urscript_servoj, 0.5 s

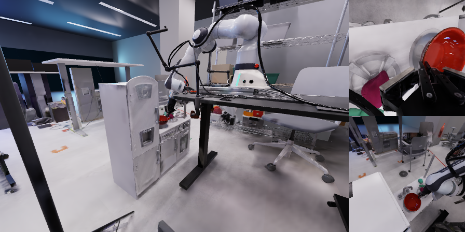R joints -15 78 20 -92 28 165 -34, 570 109 75, 3 44 -90, 4 90 44, 6. Camera -240 977 434, 62 -73 -29, -77 -64 0
servoj([-0.2549, 1.3685, 0.3419, -1.6050, 0.4850, 2.8853, -0.6001])
rq_move(236)

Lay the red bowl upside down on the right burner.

servoj([-0.2215, 1.2907, 0.3082, -1.6748, 0.4851, 2.8939, -0.5537])
rq_move(255)
